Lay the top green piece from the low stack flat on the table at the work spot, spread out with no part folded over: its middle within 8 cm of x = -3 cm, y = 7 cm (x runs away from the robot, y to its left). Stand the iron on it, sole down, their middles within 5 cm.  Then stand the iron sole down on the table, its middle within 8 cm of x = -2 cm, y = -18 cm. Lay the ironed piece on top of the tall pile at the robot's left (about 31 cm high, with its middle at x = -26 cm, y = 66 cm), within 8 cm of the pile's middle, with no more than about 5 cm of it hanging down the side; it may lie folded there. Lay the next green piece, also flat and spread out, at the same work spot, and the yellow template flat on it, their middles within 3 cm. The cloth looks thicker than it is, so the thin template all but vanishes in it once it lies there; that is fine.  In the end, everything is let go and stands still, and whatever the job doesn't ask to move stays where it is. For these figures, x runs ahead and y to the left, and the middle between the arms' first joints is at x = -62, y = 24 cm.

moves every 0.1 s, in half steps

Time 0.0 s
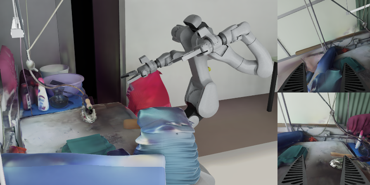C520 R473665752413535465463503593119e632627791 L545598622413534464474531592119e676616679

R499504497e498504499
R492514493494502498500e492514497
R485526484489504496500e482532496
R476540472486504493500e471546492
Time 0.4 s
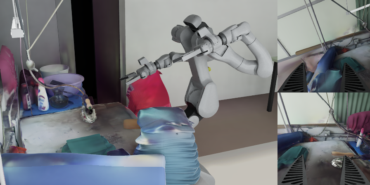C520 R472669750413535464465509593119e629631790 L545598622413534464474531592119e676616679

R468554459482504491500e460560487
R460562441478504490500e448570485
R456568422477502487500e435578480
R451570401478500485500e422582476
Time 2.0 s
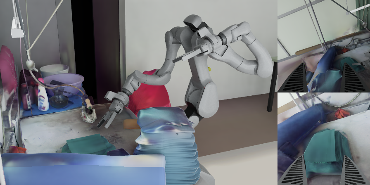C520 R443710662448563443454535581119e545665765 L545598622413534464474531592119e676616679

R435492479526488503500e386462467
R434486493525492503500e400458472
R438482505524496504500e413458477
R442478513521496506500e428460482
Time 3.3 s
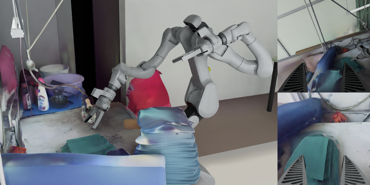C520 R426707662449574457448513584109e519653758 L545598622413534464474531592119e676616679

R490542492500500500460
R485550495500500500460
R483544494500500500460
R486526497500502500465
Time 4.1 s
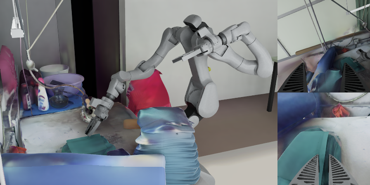C520 R423721661450575457448513584030e519653756 L545598622413534464474531592119e676616679

R493510495
R497508497
R497508497
R499510497
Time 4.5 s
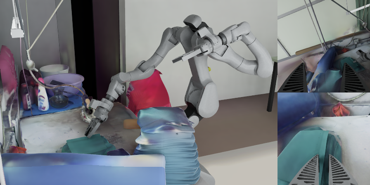C520 R422723660450575457448513584030e519652756 L545598622413534464474531592119e676616679

R499508497
R499506497
R499506497
R499504497
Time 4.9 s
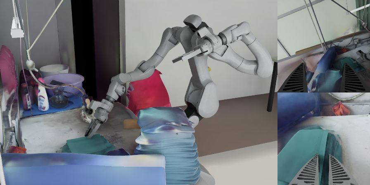C520 R422725660450575457448513584030e519652756 L545598622413534464474531592119e676616679

hold
hold
hold
hold
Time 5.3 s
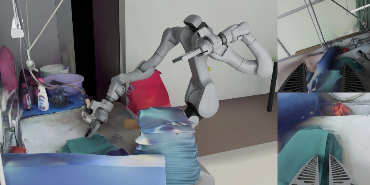C520 R422725660449575457448513584030e519652756 L545598622413534464474531592119e676616679

hold
hold
R500502500500500500471
R500502500500500500471
R500500500500500500490
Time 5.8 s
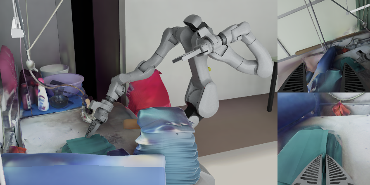C520 R422725660449575457448513584009e519652756 L545598622413534464474531592119e676616679

R500500500500500500492
R500500500500500500492
R500500500500500500492
R503468533
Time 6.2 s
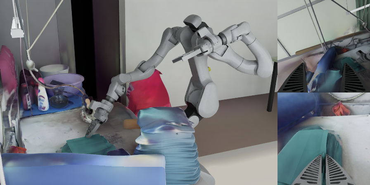C520 R422723660449575457448513584009e519653757 L545598622413534464474531592119e676616679

R505436563
R506462583
R508500582
R510516583
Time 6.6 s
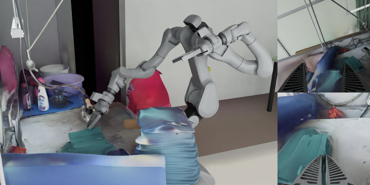C520 R422716675449574457448513584009e520656768 L545598622413534464474531592119e676616679

R506512553
R509518552
R508520560
R509526576
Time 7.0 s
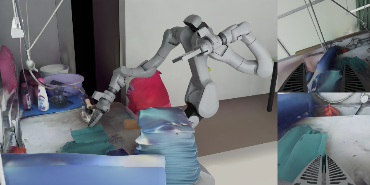C520 R423719684449574457448513584009e522658776 L545598622413534464474531592119e676616679

R507520551
R506524549
R505530557
R504536572
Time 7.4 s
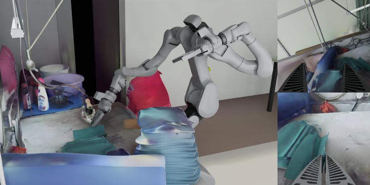C520 R424724696450575457448514584009e525659787 L545598622413534464474531592119e676616679

R503524550
R504524548
R502528558
R503534573
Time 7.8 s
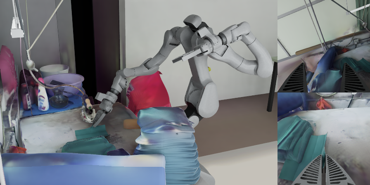C520 R425729706450575457448514584009e528659795 L545598622413534464474531592119e676616679

R503524550
R503520550
R503518563
R504522572
